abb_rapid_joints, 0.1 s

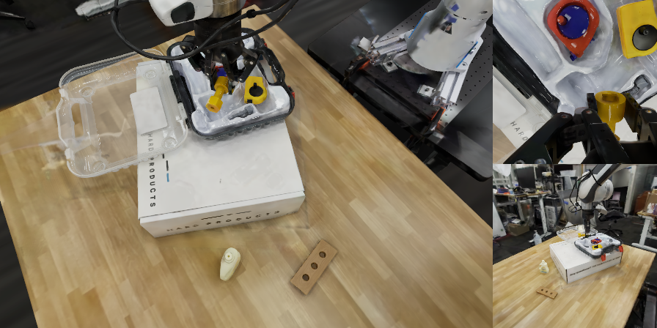R joints -9 19 -9 -113 5 133 -53, 588 -177 221, 3 1 -100, -52 85 0, 28. Camera 807 147 650, -30 -35 -89, -76 65 0
MoveAbsJ [-8.9,19.1,-8.7,-112.8,5.1,132.7,-53.2], vmax, fine, tool0;
g_MoveTo 28.3;

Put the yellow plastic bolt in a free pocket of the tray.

MoveAbsJ [-16.9,23.1,-7.4,-106.6,3.8,129.4,-82.5], vmax, fine, tool0;
g_MoveTo 0.1;
